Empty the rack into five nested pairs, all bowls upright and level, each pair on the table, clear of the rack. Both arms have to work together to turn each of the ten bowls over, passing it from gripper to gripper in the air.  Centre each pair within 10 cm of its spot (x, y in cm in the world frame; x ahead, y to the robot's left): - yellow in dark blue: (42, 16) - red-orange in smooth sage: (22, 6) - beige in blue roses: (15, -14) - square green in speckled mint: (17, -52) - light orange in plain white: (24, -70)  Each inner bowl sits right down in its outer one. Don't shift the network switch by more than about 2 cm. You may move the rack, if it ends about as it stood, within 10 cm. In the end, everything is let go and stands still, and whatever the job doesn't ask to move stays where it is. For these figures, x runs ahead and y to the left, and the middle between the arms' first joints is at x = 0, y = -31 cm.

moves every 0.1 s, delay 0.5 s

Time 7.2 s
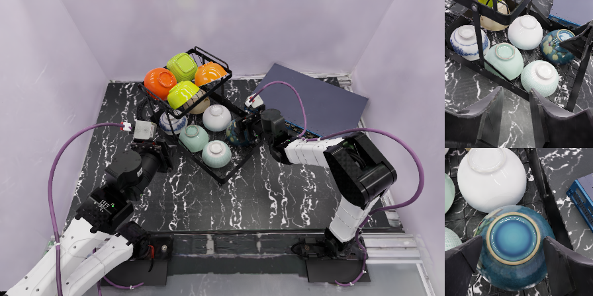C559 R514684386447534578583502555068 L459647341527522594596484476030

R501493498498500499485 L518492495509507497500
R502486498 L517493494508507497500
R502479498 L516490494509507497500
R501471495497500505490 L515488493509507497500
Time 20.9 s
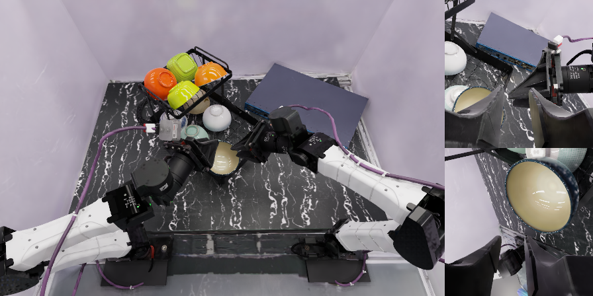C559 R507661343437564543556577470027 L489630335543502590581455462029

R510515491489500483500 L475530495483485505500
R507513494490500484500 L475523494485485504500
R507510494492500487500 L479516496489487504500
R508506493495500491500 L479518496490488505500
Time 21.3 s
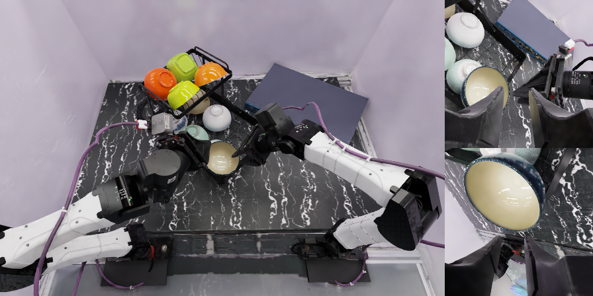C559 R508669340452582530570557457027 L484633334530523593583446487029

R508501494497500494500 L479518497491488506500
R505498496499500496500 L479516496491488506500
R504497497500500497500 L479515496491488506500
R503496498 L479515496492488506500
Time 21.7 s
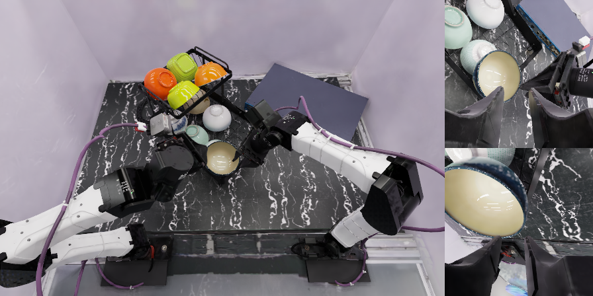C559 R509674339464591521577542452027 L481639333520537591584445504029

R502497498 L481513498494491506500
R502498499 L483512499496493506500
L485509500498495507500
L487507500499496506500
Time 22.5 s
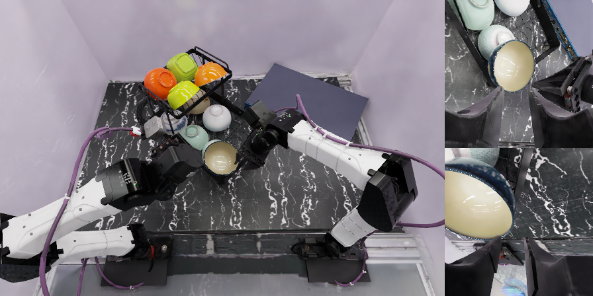C559 R511675337470594518579535451027 L477642330510550586581446523029

L494504502501498504500
L496502502
L499501501
L500502501
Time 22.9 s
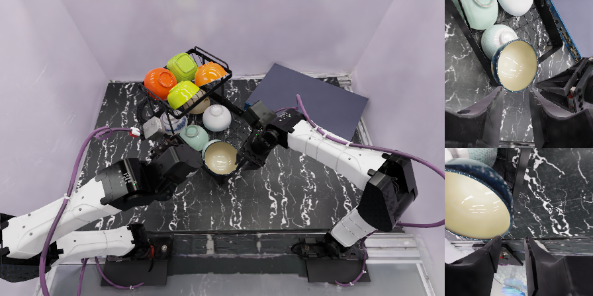C559 R512675337470594518580535450027 L476643330508552585582448524029

L500502500
L500503500
L501502500
hold
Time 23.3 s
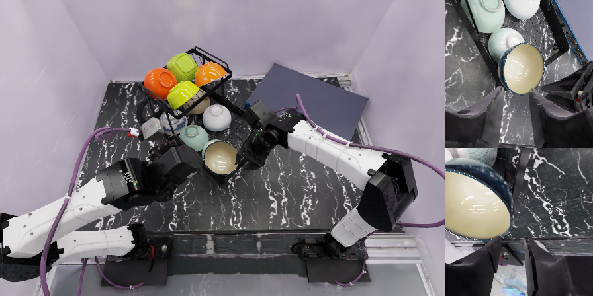C559 R512675337470594518580535450027 L474644330505551586583450525029

hold
hold
hold
hold
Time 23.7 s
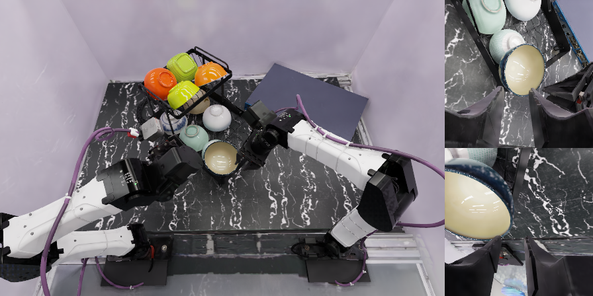C559 R512675337470594518580535450027 L473644330504551586583451526029

hold
hold
hold
R496505502 L501500500499500500500
R492511504500500499500 L502501500498500500500
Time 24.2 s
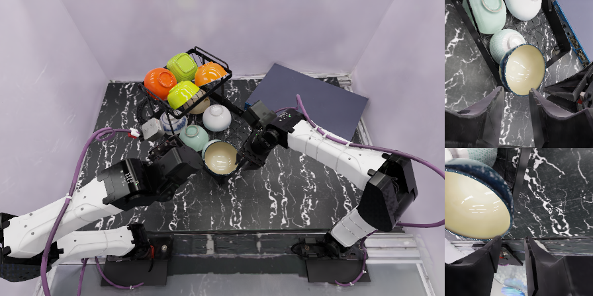C559 R512675337470594518580535450027 L473644330504551586583451526029

R490520505 L503501500497500499500
R490528505 L504501501496500499500
R491532506 L506501500495500498500
R494534504498501497500 L507499500495500498500
R498531501497501497500 L509498499494500497500
R500528499497501497500 L508498499494500497500
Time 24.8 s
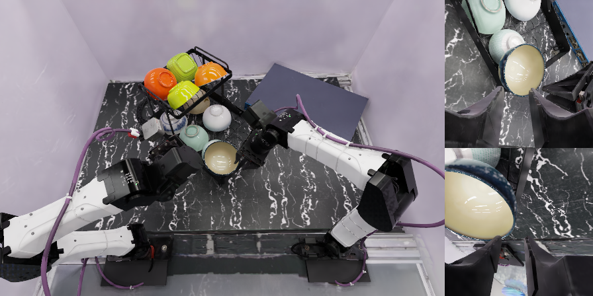C559 R511675338469593519579536451027 L474644331504551586583451526029

R502523498497501497494 L507499499494500497500
R503520497497501497494 L507499499494500497500
R503519497497501497491 L507499499493499496500
R502518497497501497495 L508498499493499496500
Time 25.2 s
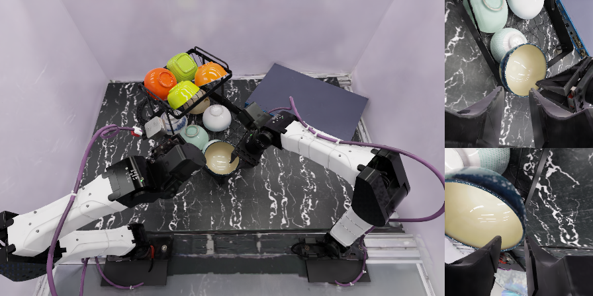C559 R507679340468593520580538453027 L474645332503553585584452527029

R502518497497501497488 L508499498493499496500
R501516498497501497491 L508499498493500496500
R500510499498501498486 L507500498493500496500
R499504500499501499493 L507499498493499496500
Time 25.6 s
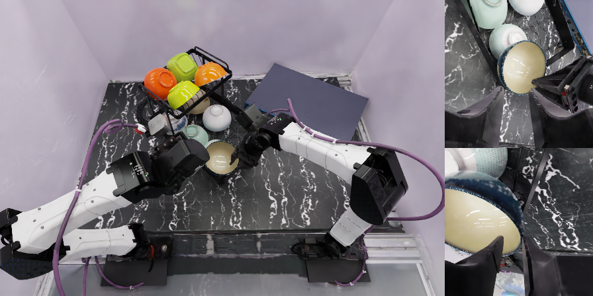C559 R507681340468593520580538453021 L476646332503556583583453529029

L508499498493499496500
L508499498493499497500
L507499498493499497500
L507499498493499497500
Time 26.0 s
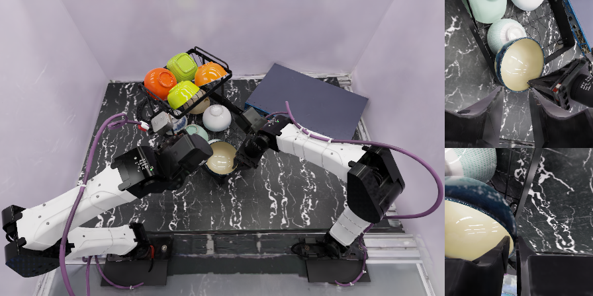C559 R507685340471594518581534452007 L478646333503560580583454532029

R500495500 L507499498493499496500
R500490499 L507499498493499496500
R500483500 L507500498493499496500
R500476500 L508499498493499496500
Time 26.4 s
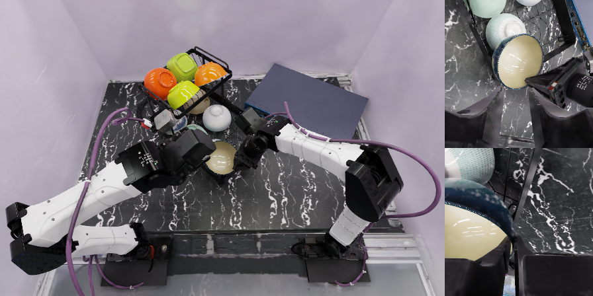C559 R507686340471594518581534452005 L479647333503564577582454535029

R500470501503498499496 L508499498493499496500
R500466502507494498496 L508499498493499497500
R501459506512489495496 L507499498493499497500
R504453508516485492496 L507500498493499497500
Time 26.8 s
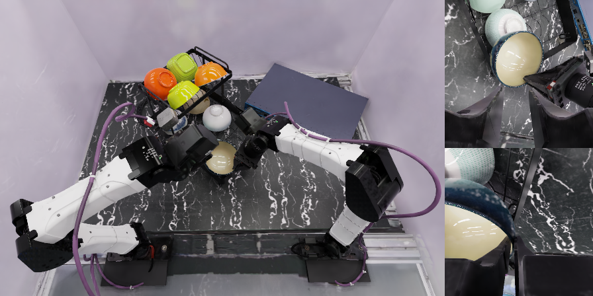C559 R507686340471594518581534451005 L481647334503566575581455537029

R507450512519482491496 L507500498493498496500
R512453514520481489496 L507500498493498496500
R516456513520480487496 L507499498493499496500
R517456514521480486496 L507499498493499496500
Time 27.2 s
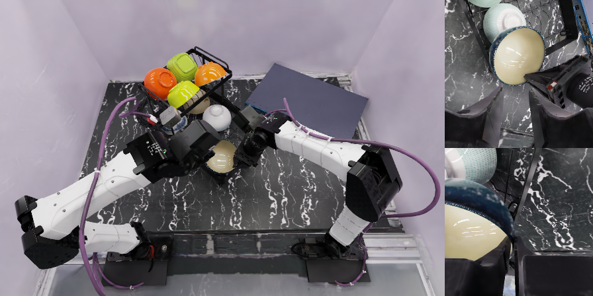C559 R508682340474595519582532453005 L483647334503570572581456539029

R513463510516485490496 L505498497495499497500
R512464510515486491496 L505498496495499497500
R512465509514488492496 L505499496495499497500
R511463510514488492496 L505498497495499497500
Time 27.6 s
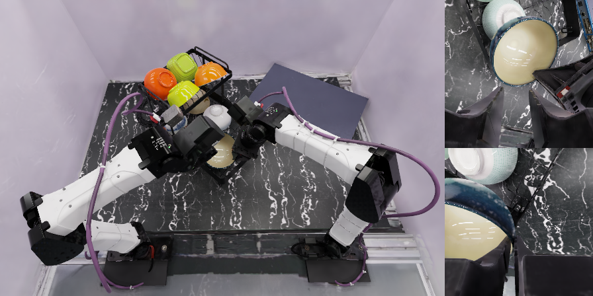C559 R508672344478593530591531470005 L484648335503573569580457542029

R508466509513490495496 L505498497496499497500
R507468508511491496496 L504498497496499497500
R507470507510492496496 L504498497496499497500
R507469507510493497496 L504498497496499497500
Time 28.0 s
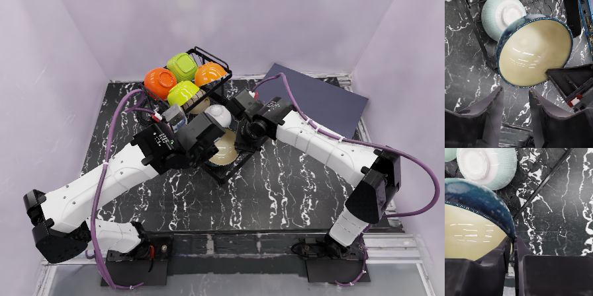C559 R511666347483591539597523488005 L485648335504575566579457543029

R505468507511493498496 L504498498496498498500
R506470507510494498496 L503498498496498498500
R506469507510494498496 L503497498496498497500
R505469506509495499496 L502497497497499497500
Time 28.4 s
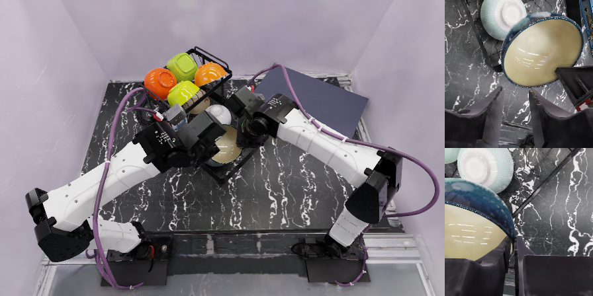C559 R512663349486589544599517498005 L486649335504576565579458544029

R504472505508496500496 L502497496497499497500
R504475503507498501496 L502497497498499498500
R503477502506498502496 L502499498
R503477502505499502496
